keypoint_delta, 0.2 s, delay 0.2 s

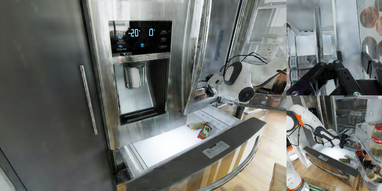R 394 332 856, -9 23 97, 4 97 -23, 37. Camera 747, -1 43 90, 100 2 0

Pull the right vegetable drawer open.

R510497482500536491497464508
